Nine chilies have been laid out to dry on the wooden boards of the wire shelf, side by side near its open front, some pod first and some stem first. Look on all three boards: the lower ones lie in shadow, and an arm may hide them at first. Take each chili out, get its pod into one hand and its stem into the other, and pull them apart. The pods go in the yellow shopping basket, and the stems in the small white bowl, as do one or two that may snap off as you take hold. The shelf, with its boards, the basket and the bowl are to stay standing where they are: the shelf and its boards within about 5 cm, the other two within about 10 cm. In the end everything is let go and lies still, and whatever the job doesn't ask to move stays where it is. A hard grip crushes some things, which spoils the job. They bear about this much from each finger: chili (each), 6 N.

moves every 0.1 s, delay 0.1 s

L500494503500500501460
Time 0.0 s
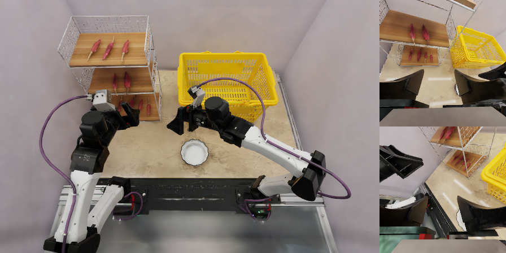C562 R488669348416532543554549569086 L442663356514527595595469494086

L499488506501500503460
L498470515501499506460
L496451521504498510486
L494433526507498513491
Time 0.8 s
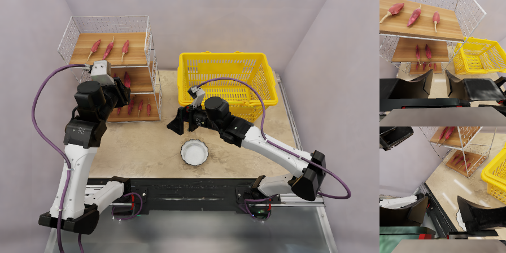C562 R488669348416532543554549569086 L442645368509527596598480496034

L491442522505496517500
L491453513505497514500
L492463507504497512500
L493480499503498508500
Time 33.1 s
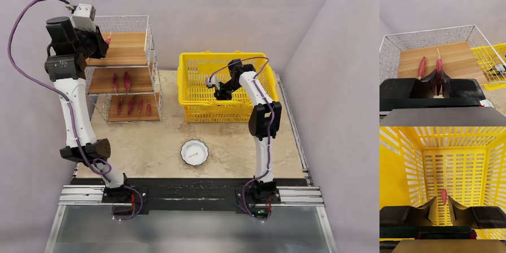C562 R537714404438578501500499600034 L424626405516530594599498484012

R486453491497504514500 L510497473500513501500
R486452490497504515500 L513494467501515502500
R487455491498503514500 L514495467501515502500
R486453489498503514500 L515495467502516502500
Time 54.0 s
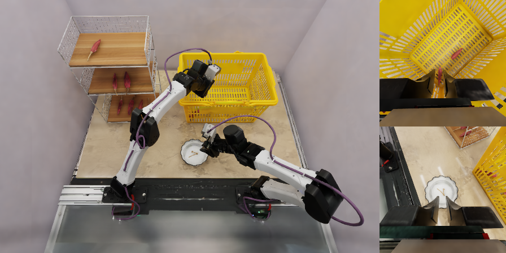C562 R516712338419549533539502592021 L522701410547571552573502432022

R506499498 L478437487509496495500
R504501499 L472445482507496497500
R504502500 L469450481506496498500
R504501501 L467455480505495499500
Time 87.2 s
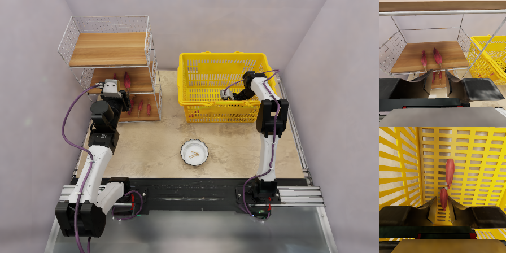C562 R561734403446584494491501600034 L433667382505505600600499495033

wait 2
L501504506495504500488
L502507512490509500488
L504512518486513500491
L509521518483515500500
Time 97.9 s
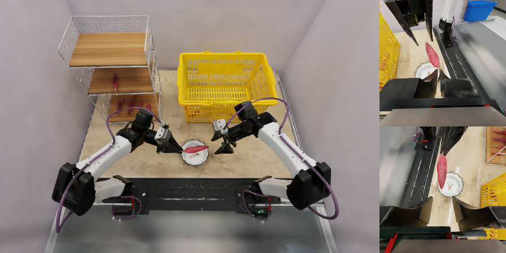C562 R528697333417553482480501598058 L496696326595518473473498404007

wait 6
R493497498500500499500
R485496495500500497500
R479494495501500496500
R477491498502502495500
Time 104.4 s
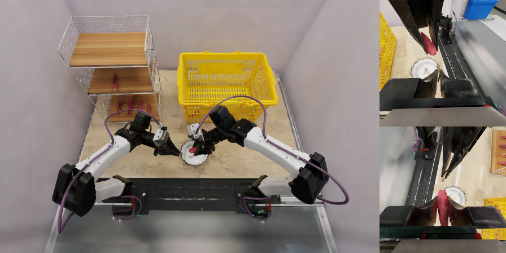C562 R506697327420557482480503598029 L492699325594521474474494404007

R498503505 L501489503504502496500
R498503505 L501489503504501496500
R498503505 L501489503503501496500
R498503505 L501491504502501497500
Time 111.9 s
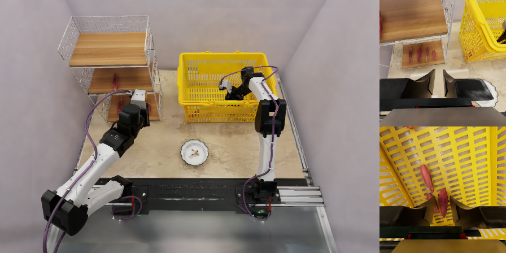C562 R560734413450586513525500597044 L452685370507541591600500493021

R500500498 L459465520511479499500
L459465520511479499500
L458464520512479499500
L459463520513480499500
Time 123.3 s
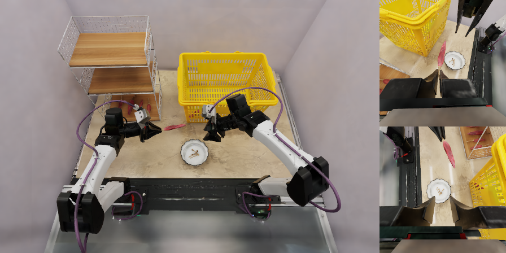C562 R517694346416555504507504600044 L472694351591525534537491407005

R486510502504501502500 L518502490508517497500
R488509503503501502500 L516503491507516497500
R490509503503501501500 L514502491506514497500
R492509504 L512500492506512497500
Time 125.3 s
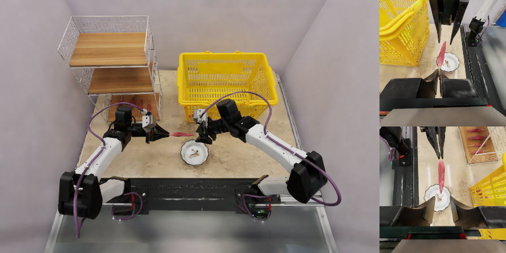C562 R509698346416553506507500600044 L480697347598519511512498401005

hold
hold
hold
hold
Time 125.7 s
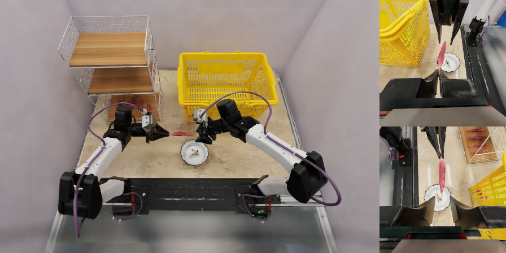C562 R509698346416553506507500600044 L480696347598518511512499401005

R493499500499500499500
R485497500499500497500
R478496501499500496500
R475491504500501496500
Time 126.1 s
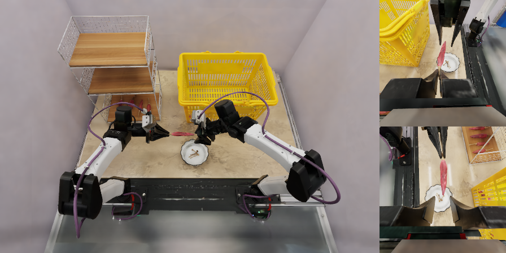C562 R507700344417555504506502600044 L480696347598518511512498401005

R473490507501502498500
R471493507501503499500
R470496507501503499500
R471495509502503500500
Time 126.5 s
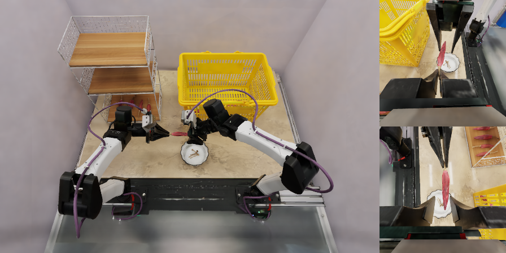C562 R499700344419558502505503600044 L480696347598518511512498401005

R474491511503503502500
R482487511504503503500
R484487511504503503500
R485487510503502503500
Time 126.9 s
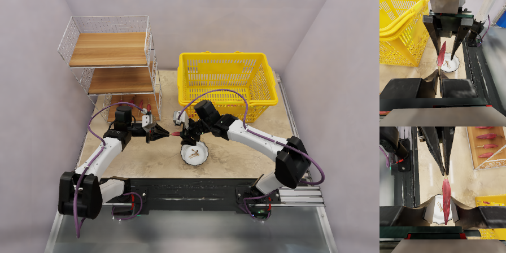C562 R493702344420560503506503600044 L480696347598518511512498401005

R483487509503501503500
R484489508503501503500
R485489507503501503500
R484488508503501503500
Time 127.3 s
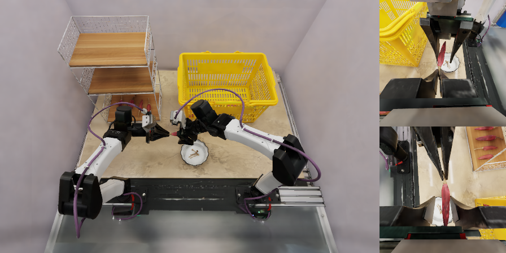C562 R490702345420560503506503600044 L480696347598518511512498401005

R485488508503501504500
R488487508503501504500
R491488507503501503500
R493487507503501503500
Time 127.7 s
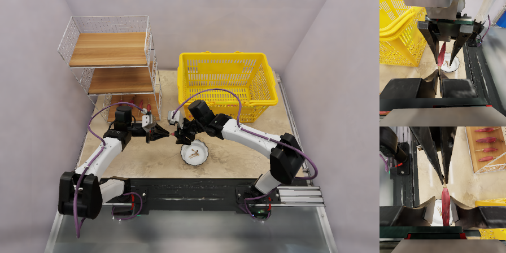C562 R487702345420560503506503600044 L480696347598518511512498401005

R493488507503501503500
R494488507503501503500
R494488507503501503500
R494489506503501503500
R496493504
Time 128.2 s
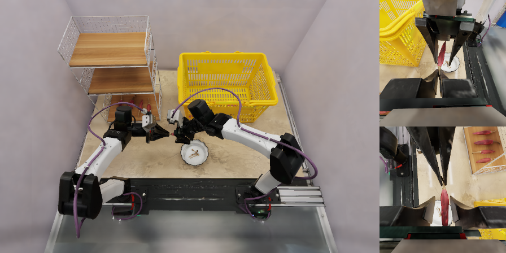C562 R487701346419558505507502600044 L480696347598518511512498401005

R498497502
hold
hold
hold
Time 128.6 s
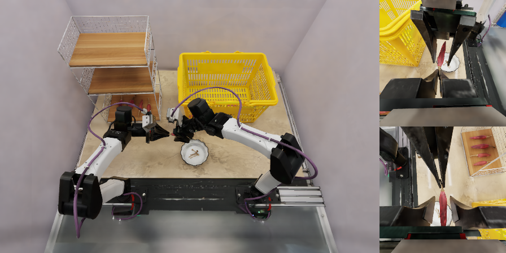C562 R486699347418557506508501600044 L480697347598519511512498401005

R500500499500500500468
R500500499500500500468
R500501499500500500477
R501500499
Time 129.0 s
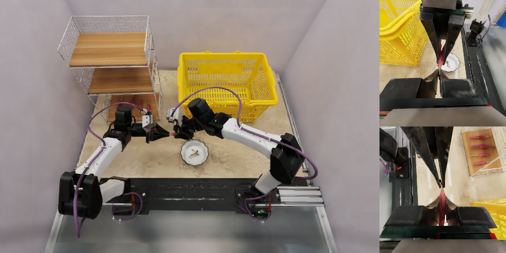C562 R486699347418557506508501600014 L480697347598519511512498401005

R501500499
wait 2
R501500499
R500500499
R500500499
R500500499
R502500499 L498500500
R505500499 L496500500
R507500499 L493500500
R510499499 L491500499
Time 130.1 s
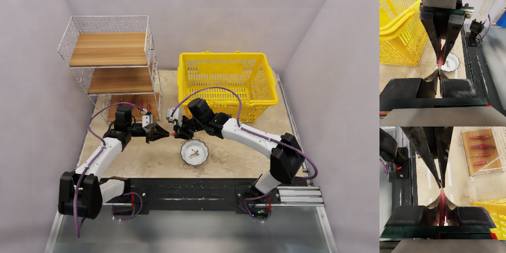C562 R486699347418557506508501600013 L480697347598519511512498401005

R513498499 L489500500
R512497498 L491497501
R510497499 L496493500502502499500
R509499499 L499489501504503498500
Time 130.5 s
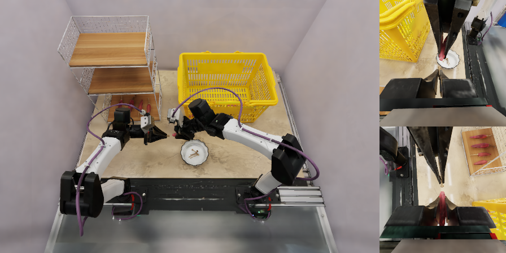C562 R487699346418557506508500600013 L478700347597521512514494401005

R508501499 L500486502505503497500
R508501499 L500485503506503497500
R507501499 L500484504506503497500
R507501499 L500486503505502497500
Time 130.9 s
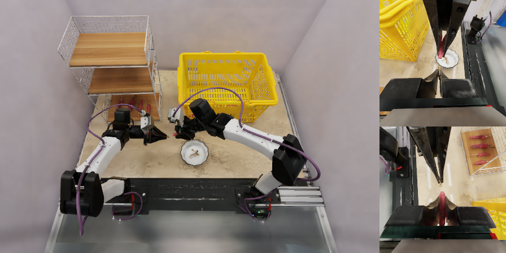C562 R487699347418557506508500600013 L477700346597521511513494401005

R504500498 L500491502503501498500
R503500497 L500497500
R501501498
R501502499
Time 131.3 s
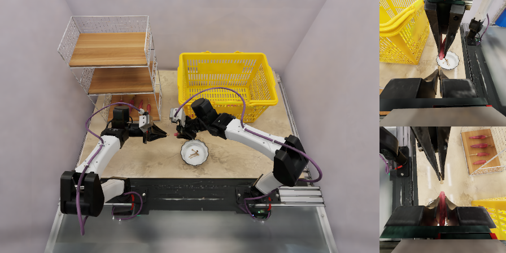C562 R488698346418557506508500600013 L477697347598519511511497401005

hold
hold
hold
hold
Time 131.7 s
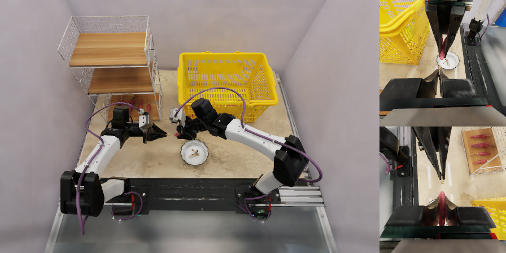C562 R489699346418557505507501600013 L477697347598518510511498401005

hold
hold
hold
R502498504 L504504499499500502500
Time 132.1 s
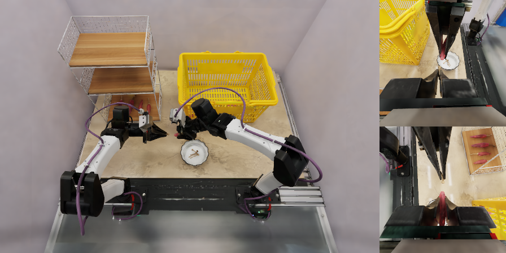C562 R489699346418557505507501600013 L477697347598518511511499401005

R505495507501499501500 L507507498499500504500
R510487515502499502500 L517515497498499509500
R514477521503498504500 L526522496498498514500
R514465524503499505500 L531527496498496517500
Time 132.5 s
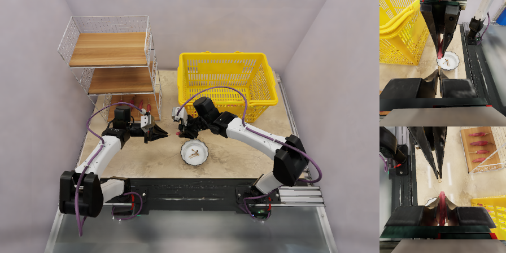C562 R492699349418557506508501600013 L480698346597521509510498400005

R512454525504499506500 L530531498498493518500
R506459517504498505500 L520527503498491515500
R507461514503499503500 L517528504498490514500
R509464513501501501500 L517531505497489514500
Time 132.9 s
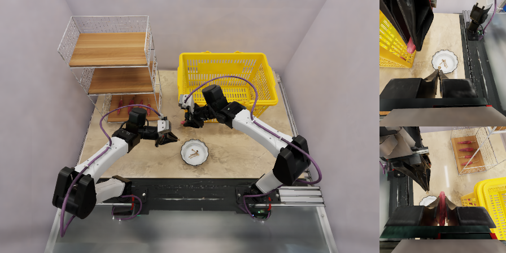C562 R496690357416554509510498599013 L490702343594533507508500400005

R509464514 L518532503497490514500
R511464520500503500500 L523534500497490515500
R512469522498504498500 L524535501498489516500
R514477527497505497500 L528535500499488516500
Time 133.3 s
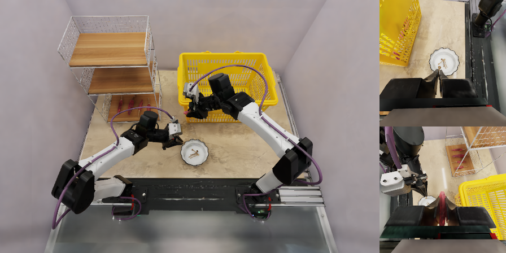C562 R500676363415551514513495599013 L497709342589545511513498401005

R517481531496506496500 L530534500500487516500
R519489533496506496500 L531530503501485515500
R520494535495505496500 L532525506502484514500
R520503536495505495500 L528522512503484510500
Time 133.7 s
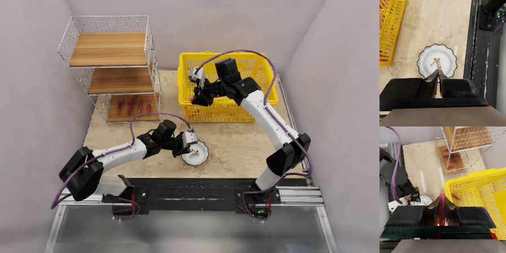C562 R505668374417553520521495598013 L506721336579560512518496402005

R520510536495504495500 L524522514504484507500
R519518534495503494500 L516522515504485503500
R518523533495502494500 L513520514504486501500
R517526531495502494500 L510515512504488498500
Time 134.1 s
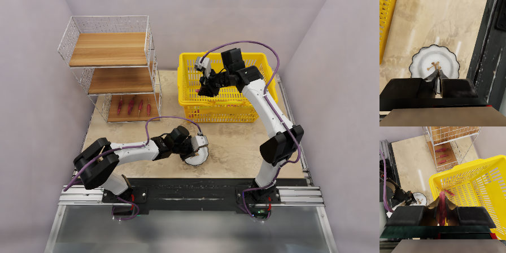C562 R513670386422557524527498596013 L511729337571567519528497404005

R516529530495502494500 L507515509504490497500
R516532528496502493500 L503515505503492497500
R516533528496501493500 L501514502503494498500
R517535527497501492500 L501509502503496499517
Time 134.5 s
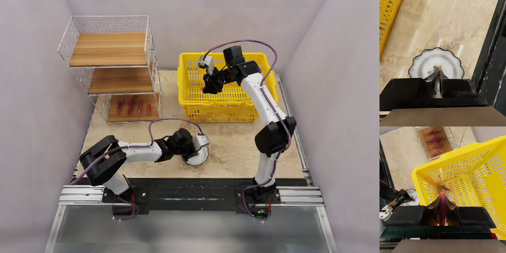C562 R518679395426563523530501595013 L513732339571565525535498407005

R519537526497502491500 L501506502503497500517
R520540523497502490500 L501505501503498501513
R520541522498502489500 L500507500502498501500
R521541521498501489500 L499506500502498502500
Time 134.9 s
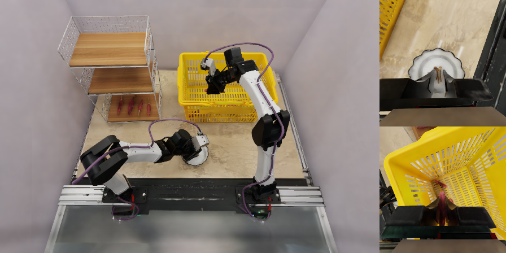C562 R524690401431569521532503595013 L514733339572564527537498407021

R521542520498501489500 L498504500502498502500
R522544519498501489500 L497497500502498502500
R523544518498501489500 L496491500502497501500
R523546516498501488500 L495482500502496501500
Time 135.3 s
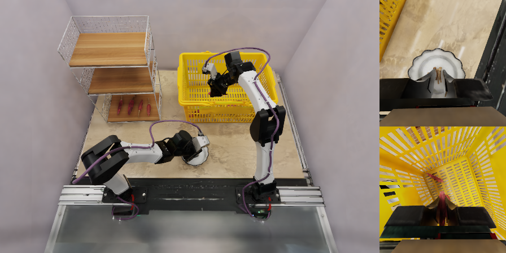C562 R530702406437575520533503594013 L514733339571564529538500407021

R523549515498501488500 L494474500502496500500
R523552513497501488500 L490465503504493499500
R523554513497500488500 L487459505505490497500
R522553513497500489500 L479461511506486495513
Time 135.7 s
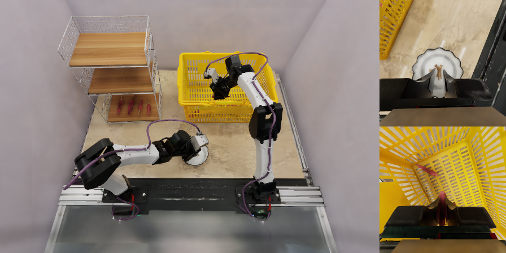C562 R536713409444581518534502594013 L512728339570563533541501409021

R522552512497500489500 L472464516506482493513
R520546510498500490500 L464477523504479493509
R518542509498500491500 L457492527502477495500
R516535507498500492500 L455501533502476496500
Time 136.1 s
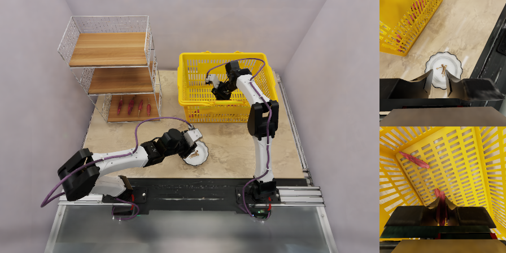C562 R541725412451585516534502594013 L506716342571554546553502416034

R514531507498500493500 L459501534503477496500
R511525505499501494500 L462499535504478495500
R508520504499501495500 L463496536505479494500
R505514503500500496500 L462497535506479493500
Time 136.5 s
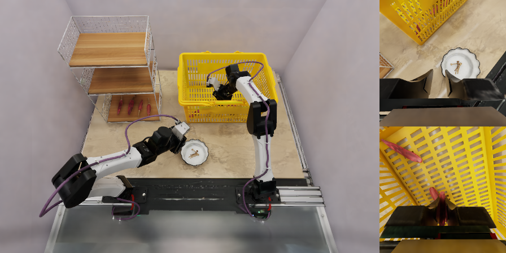C562 R544732413454588515535502594013 L494719351560553560571501429034

R504513502499500497500 L461498533506479494500
R504513501499500497520 L461499531507479494500
R504513500498500497520 L462498531507478494500
R504513500498500497515 L461499532508478495500
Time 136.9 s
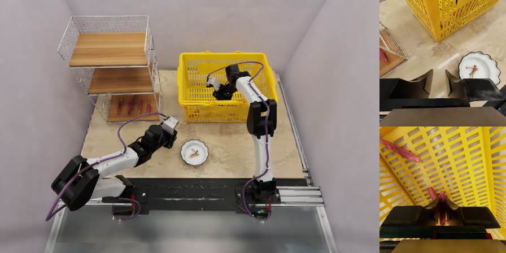C562 R545732414455588516534500594025 L482721360548549573583500444034

R504513500498500497500 L460500532507478495500
R503511500498501497500 L458502532507479496500
R502506500 L457504530506479497500
L458503529507479497500
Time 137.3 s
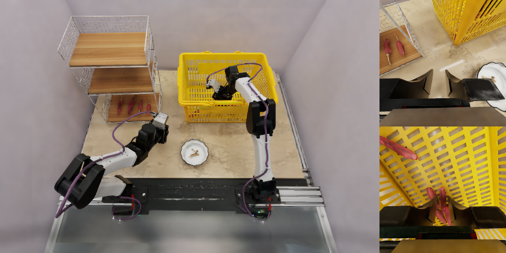C562 R545735414457589514534502594033 L471723368534544583593499462034

R500497501 L459502529507479497500
R499497501 L459501528507480497500
R499497501 L461499526507481497500
R498497501 L468497521507484498500
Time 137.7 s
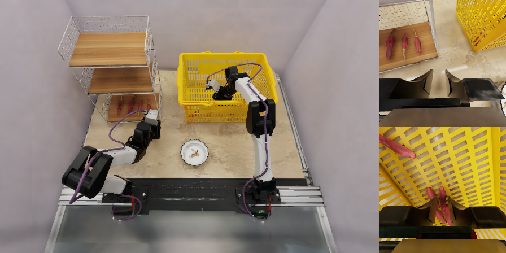C562 R546736414458590514535501594033 L459727376519541589598499480034

R498497501 L473497517506487498500
R498497500 L476497514505488499500
R498498499 L477498512504489499500
R498499499 L479498510504490500500
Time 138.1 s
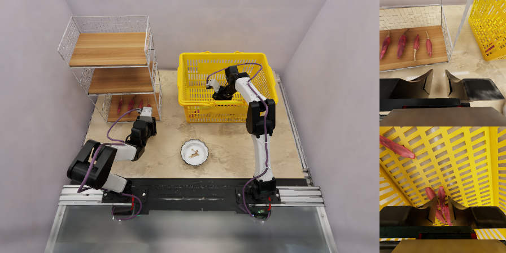C562 R546736414458590515535501594033 L452727380509537592600497491034

R499499499 L482498509504492500500
L484497508503493500500
L485498508503493500500
R499499499 L485498507503493500500
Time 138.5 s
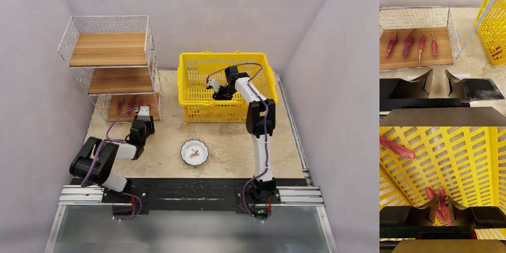C562 R546736414458590515535501594033 L449728382504536593600497496034

L485498508503493500500
L486497507502494500500
L488496506502495500500
L491495505502496500500
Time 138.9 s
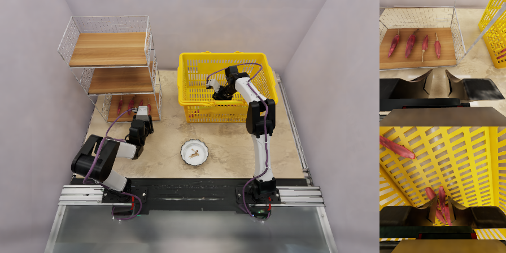C562 R546736414458590515535501594033 L447728383501536593600497500034

L493495505502496500500
L494495504502496500500
L494495504502496500500
L494495504502497500500
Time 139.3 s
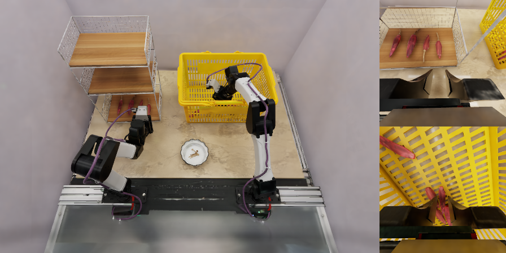C562 R546736414458590515535501594033 L446728383500535594600497501034

L496496504
L498497504
L500497503
L501498502
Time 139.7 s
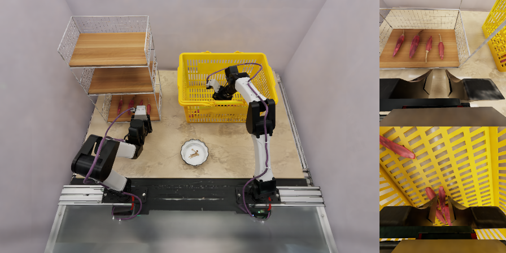C562 R546736414458590515535501594033 L444728384498534594600497504034

L501497502
L501497502
L501498501
hold
